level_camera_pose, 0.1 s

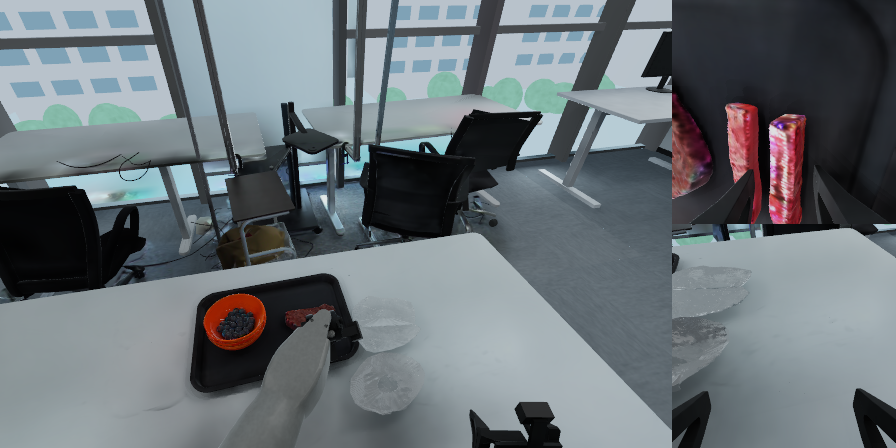R 294 636 287, -1 38 92, 100 3 0, 89. L -51 752 508, -12 91 40, 27 42 -87, 36. Base. Camera 775, 0 58 81, 100 0 0
R573659322499538592600503500089 L487688377488591540527542413036 B500500500

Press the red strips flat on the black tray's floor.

L487687378488591539527541413036
